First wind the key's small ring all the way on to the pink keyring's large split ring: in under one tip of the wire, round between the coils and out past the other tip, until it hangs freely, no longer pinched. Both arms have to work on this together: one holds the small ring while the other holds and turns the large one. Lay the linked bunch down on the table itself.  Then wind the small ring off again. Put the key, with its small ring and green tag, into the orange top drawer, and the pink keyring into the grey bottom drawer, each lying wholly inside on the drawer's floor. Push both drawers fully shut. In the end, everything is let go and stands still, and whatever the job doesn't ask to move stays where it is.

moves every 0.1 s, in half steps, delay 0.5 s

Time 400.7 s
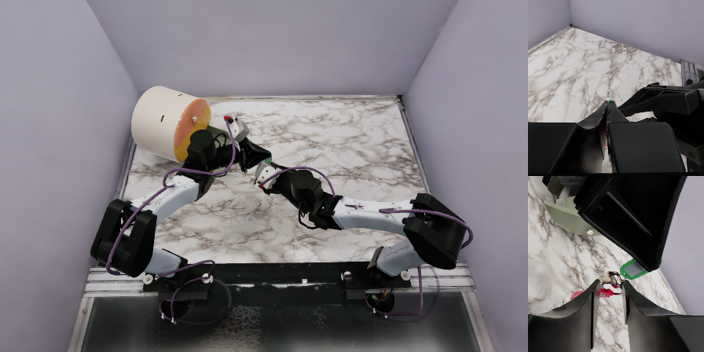C560 R505689369435519574550437560029 L506675374594501534534483407002

R503504503 L504502493
R504504504 L504502493
R503504503 L504502493
R504502499 L503502492501504501498
R507502496500506497490 L505502490506504503498
R509500492500508497490 L506502489510504505498
R509500489500510497490 L503502489513504505498
R506500492500508497490 L503502492511502506498
R504504496499506496490 L499506496510500505498
R504506499499506496514 L499508501507498504498
R504508499499506496510 L499510501504498504498
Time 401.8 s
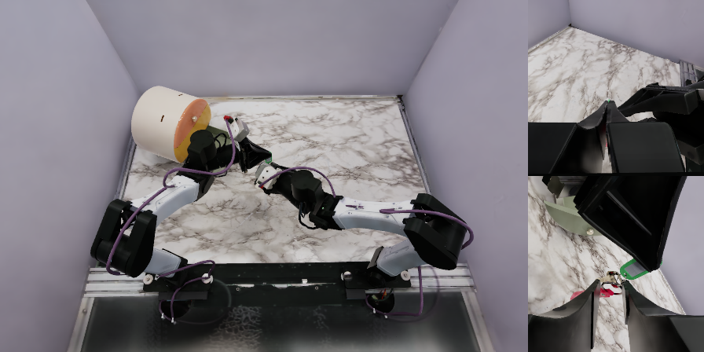C560 R505689369436519574550437560029 L506675373594500533533483407002

R504506499500506494508 L499510501
R510490510504510499500 L487522515498492507498
R512490513504510499500 L485524519496490507498
R512490513504510499500 L487522521494488506498
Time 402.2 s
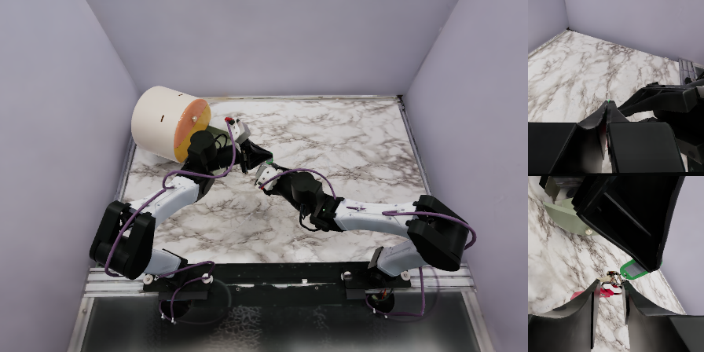C560 R505688368437519575551437559030 L507674372595500531531486406002

R514488517491526528500 L488522519497488506498
R514484520479540556500 L487522518500488506498
R515482522466552590500 L490520515501490507498
R518472525464562616500 L491518511504490507498
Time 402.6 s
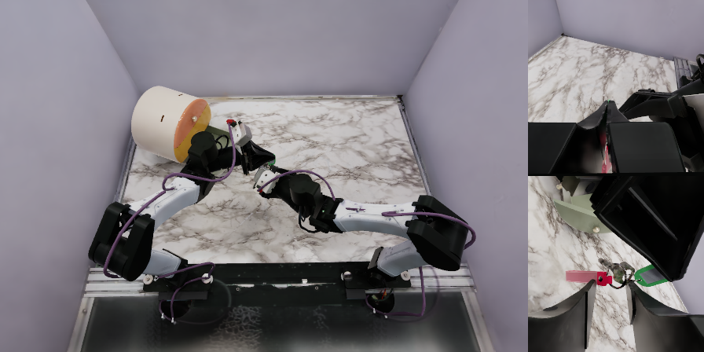C560 R504690366435522573549438562040 L509672369596498527526490404002

R523460528467566636500 L493520510504492507498
R526454530471568649500 L493522510504490507498
R528448529477562654500 L494528508503492509498
R530446529486560657500 L496530507500492508498
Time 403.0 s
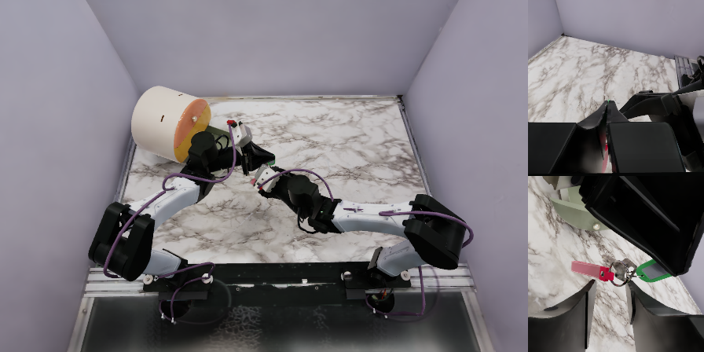C560 R504693366440523577561450562040 L508672369596498527527493404002

R528440523495546623500 L496526507498492507498
R526436519503534588500 L494526508496492507498
R526432516507522557500 L494528508493492507498
R525440515509516538500 L494530508491492505498
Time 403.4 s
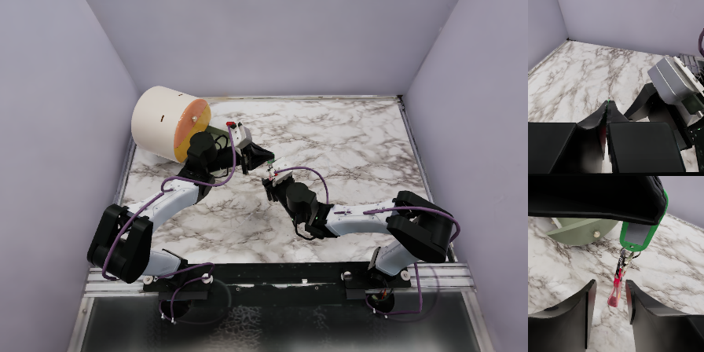C560 R505697368455512589589502545039 L508671370596497528528499404002

R522454512508512526500 L495530510489492505498
R522460512507512519490 L496528507490494504498
R520466509505510514490 L497520506493496504498
R514474506504506510493 L498514504
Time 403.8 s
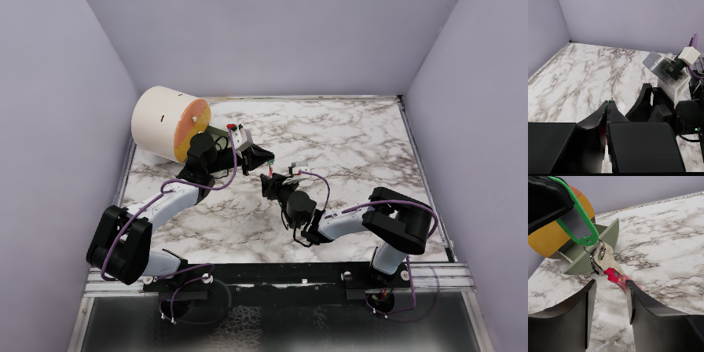C560 R506695369467500595586541530039 L508671369596497527528503404002

R510480505504504507500 L500510503
R506488503 L500506503
R503498503 L501504501
R503502503500500497487
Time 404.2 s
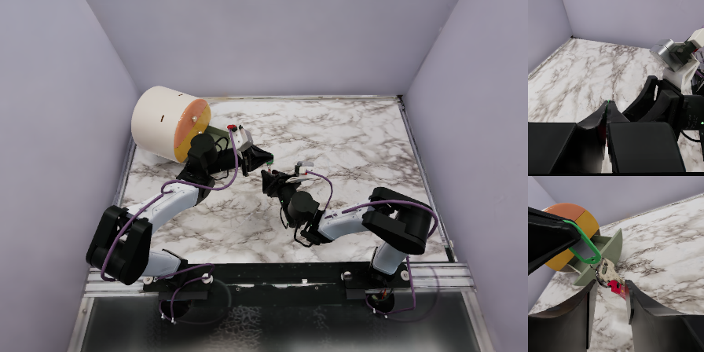C560 R507692370471496596584547527031 L507674370595499530530500405002

R501504501499500496486
R501504501499500496489
R501504501
R500506500
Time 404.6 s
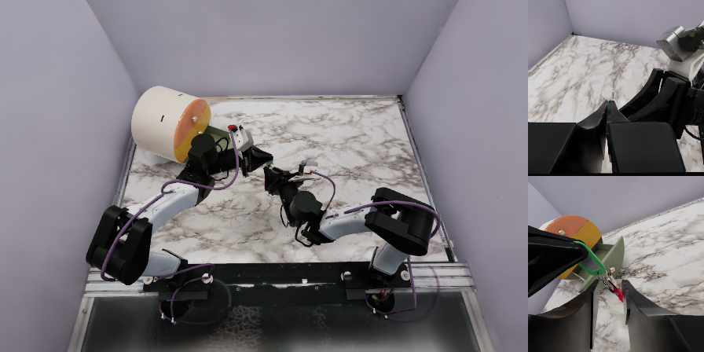C560 R508689370473493596582551527030 L507674370595500531531500405002

R500506500
R500506500
R500506500
R499506501
